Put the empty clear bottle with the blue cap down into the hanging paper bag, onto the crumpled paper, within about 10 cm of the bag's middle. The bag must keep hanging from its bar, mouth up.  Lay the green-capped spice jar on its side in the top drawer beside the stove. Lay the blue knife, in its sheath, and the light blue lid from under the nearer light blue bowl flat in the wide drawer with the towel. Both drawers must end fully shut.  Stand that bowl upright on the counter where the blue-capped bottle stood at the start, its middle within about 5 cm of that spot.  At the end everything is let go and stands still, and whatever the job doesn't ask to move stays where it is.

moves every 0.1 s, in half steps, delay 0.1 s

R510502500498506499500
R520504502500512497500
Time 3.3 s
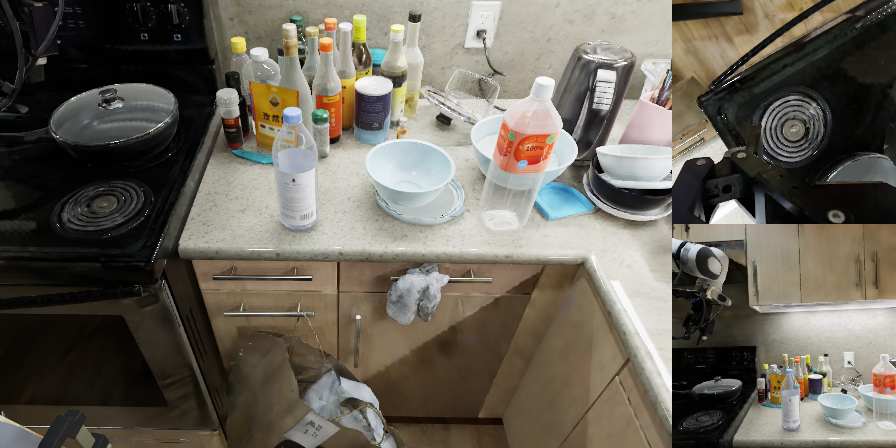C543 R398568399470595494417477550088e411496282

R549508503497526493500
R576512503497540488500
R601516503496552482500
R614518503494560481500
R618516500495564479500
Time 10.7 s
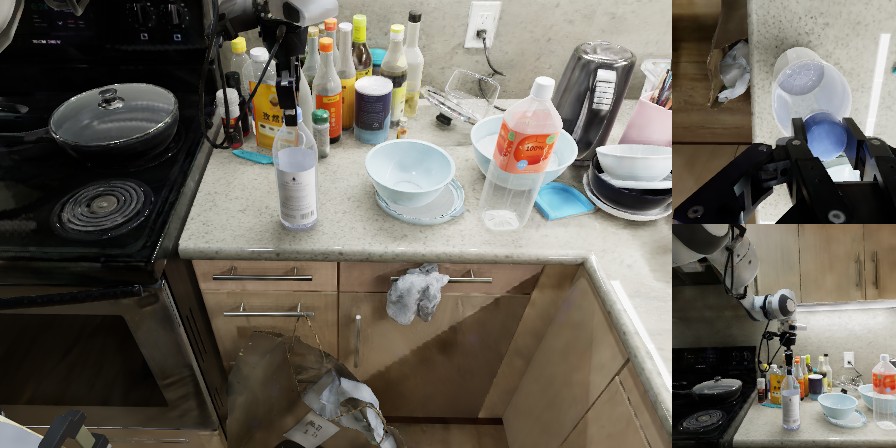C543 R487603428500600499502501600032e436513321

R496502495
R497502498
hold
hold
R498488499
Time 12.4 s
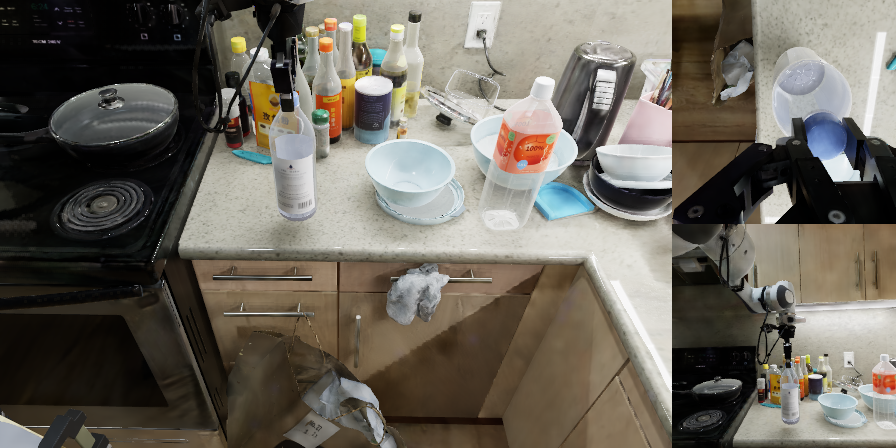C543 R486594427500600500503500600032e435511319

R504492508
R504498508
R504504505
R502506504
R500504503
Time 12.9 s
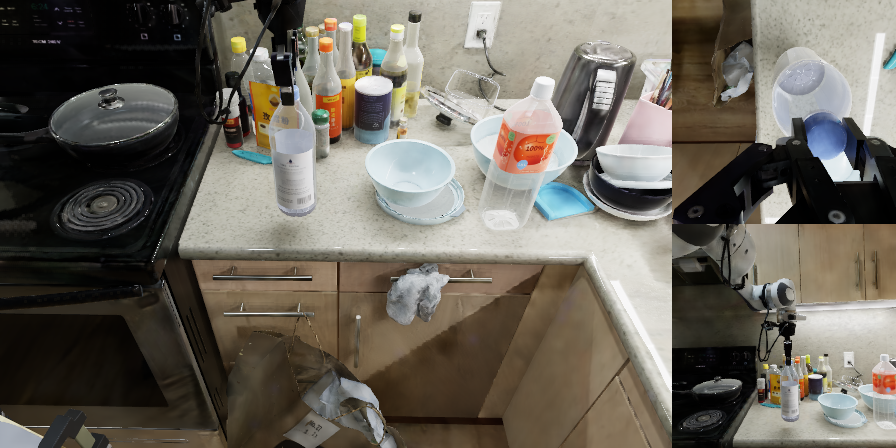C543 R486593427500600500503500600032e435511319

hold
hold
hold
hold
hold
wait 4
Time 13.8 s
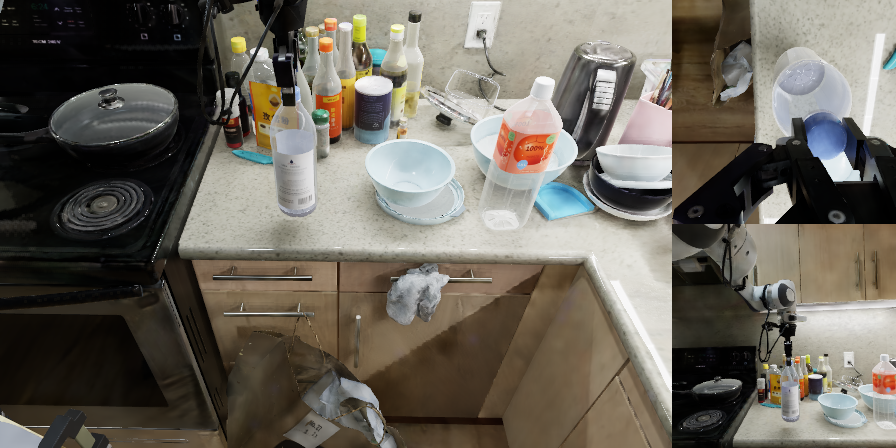C543 R486593428500600500503500600032e435511319

hold
R503500485
R507500470
R516498443
R522498417
R522498410
R523498403
R522500400
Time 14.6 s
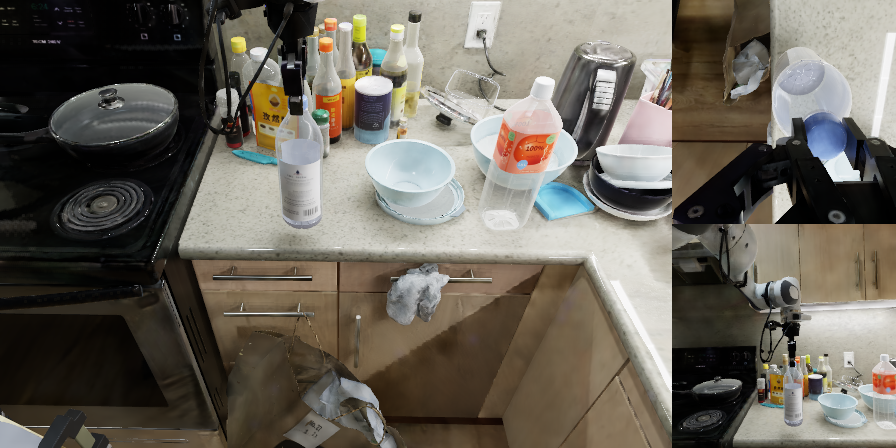C543 R490593419499600498503502600032e435508315

R523502396
R515502420505500496490
R515506420505500496490
R518508417505500496490
R522512407
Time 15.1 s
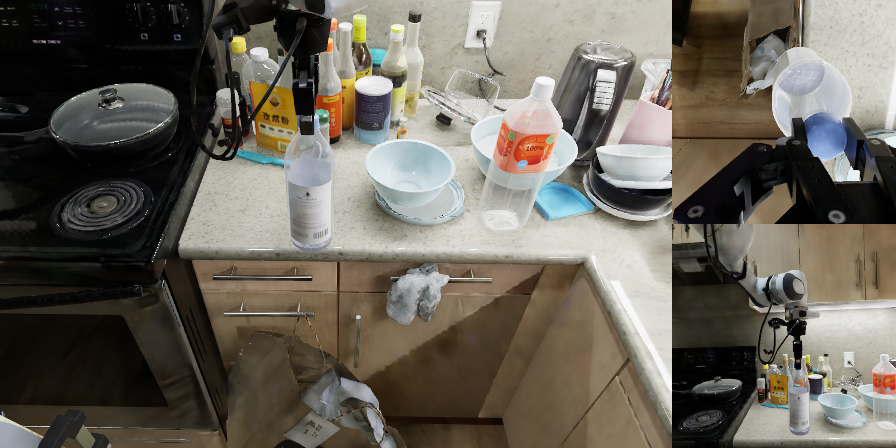C543 R495592404499600498502502600032e432503305

R516510426
R516524430505502496490
R514540432505500496490
R516554426
R515574434
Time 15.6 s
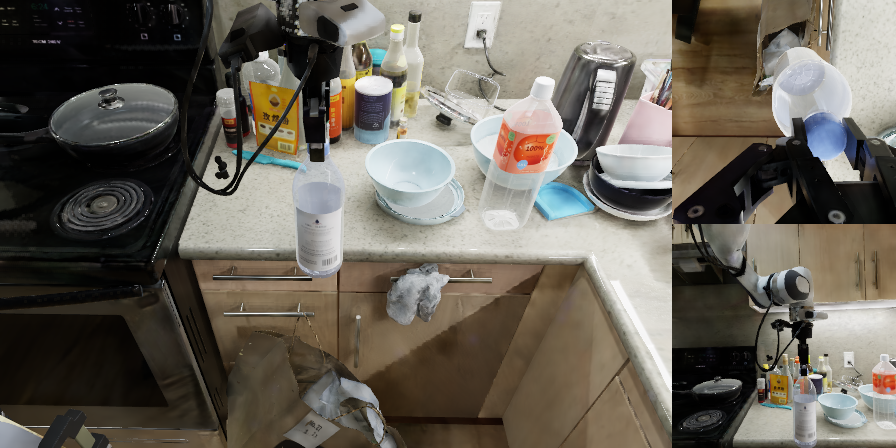C543 R499596391499600498503502600032e429500299

R512586449
R505594462
R502568477
R501572488
R505578496
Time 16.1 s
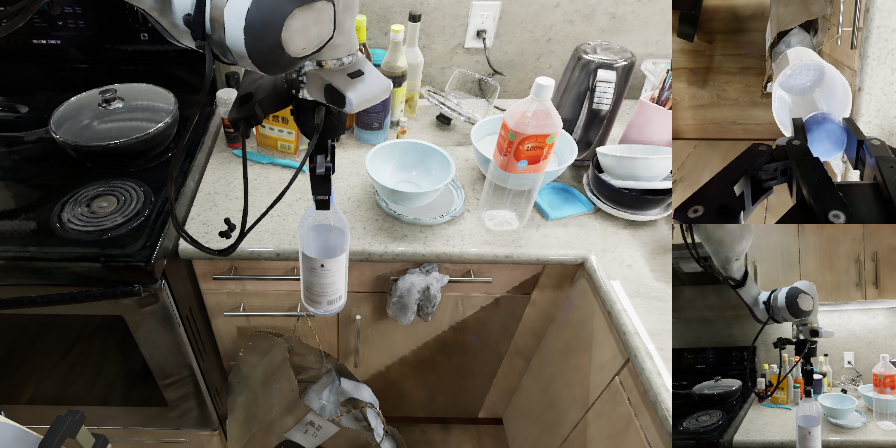C543 R500610382499600498502502600032e430500297

R507592500
R507576500
R506582502
R508584503
R508594503
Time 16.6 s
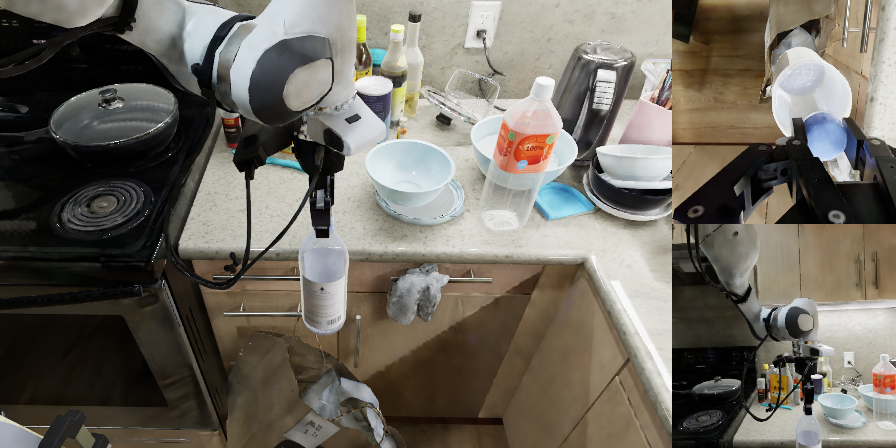C543 R500625382499600499503501600032e433502302

R506576502
R506580502
R505582503
R505592503
R505574503
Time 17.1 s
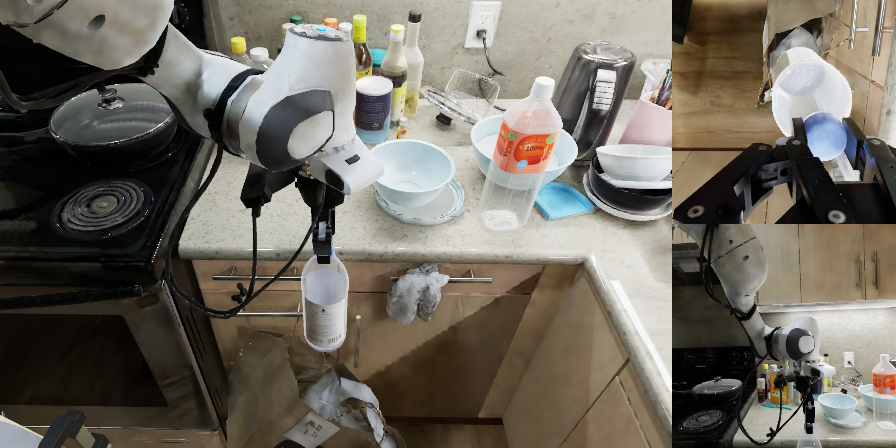C543 R500640382499600499503501600032e438506308

R502580504
R504584505
R503594507
R501574506
R501580506
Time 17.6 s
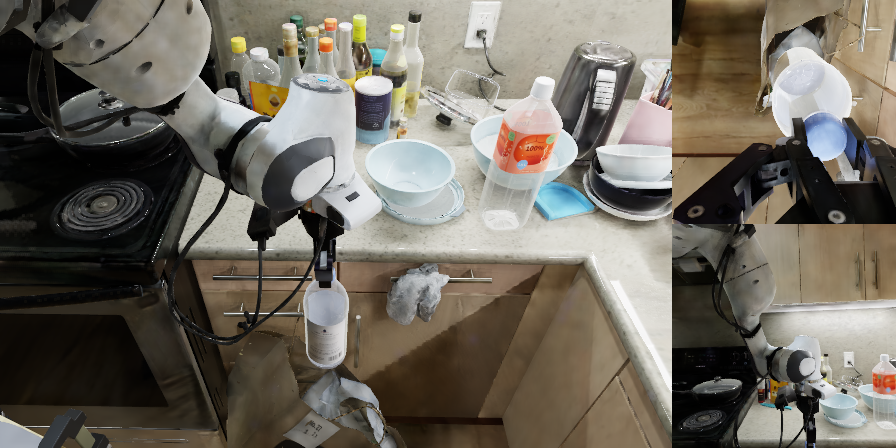C543 R500653382499600499503501600032e443511314

R501582508
R502592511
R502574511
R503580512
R506584516
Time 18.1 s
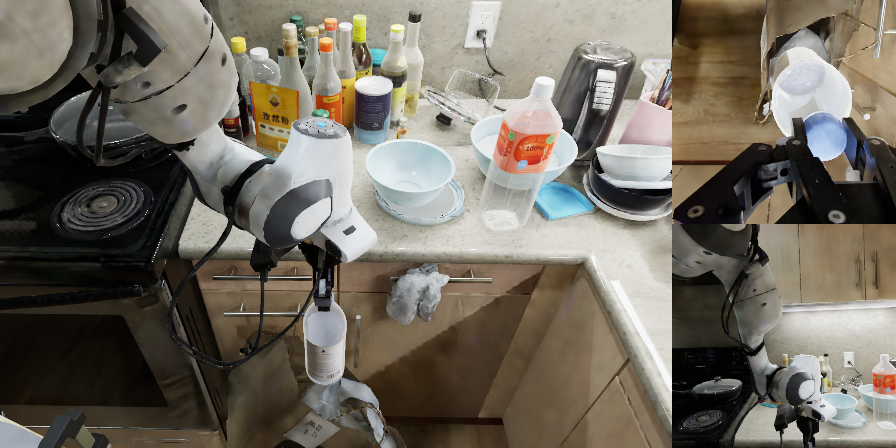C543 R499667381499600498503502600032e448518321

R506594516
R507576515
R507582515
R507586515
R506596516
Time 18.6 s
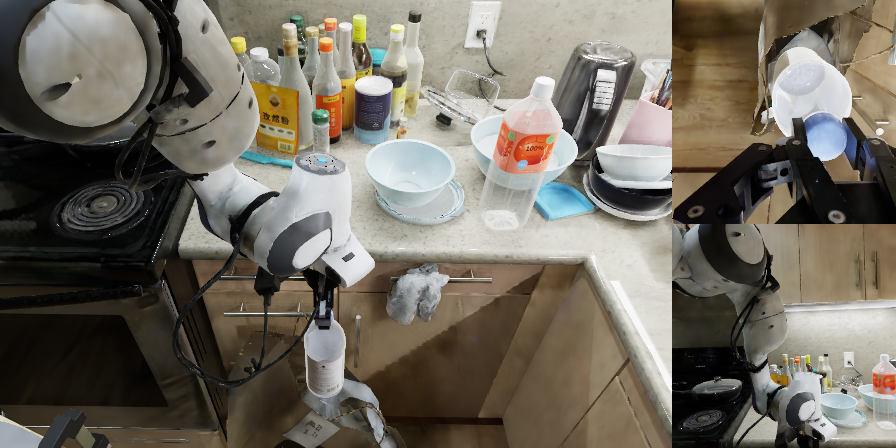C543 R499681381499600498503502600032e452527328

R505576513
R505582513
R505586513503498500490
R505596513
R505606513503500502490
